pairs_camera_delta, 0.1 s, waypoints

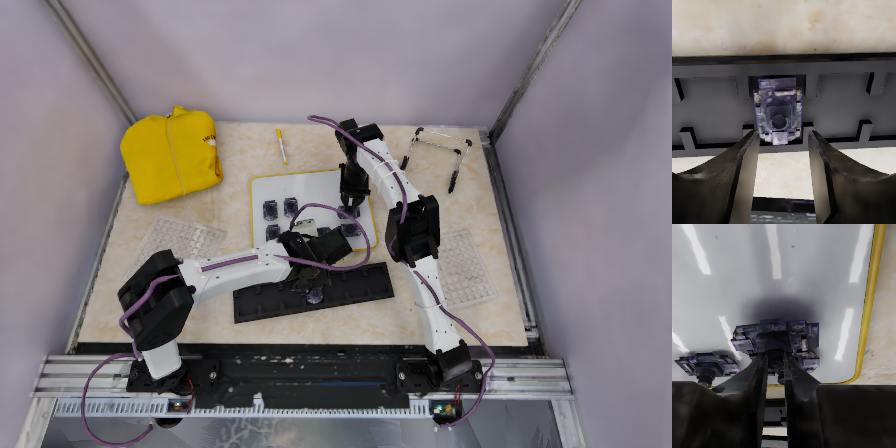R 37 -51 1021, -10 44 89, 99 10 6, 13. L -57 144 907, 0 15 99, 98 -18 3, 36. Camera 931, 2 -46 -89

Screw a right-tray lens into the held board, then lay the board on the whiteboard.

R: position x=-2 y=+6 z=+11 rotation rx=+1.3 ry=-0.4 rz=-2.6 grip=-13 | L: position x=+4 y=-5 z=-2 rotation rx=+1.3 ry=-0.1 rz=-0.3 grip=-1
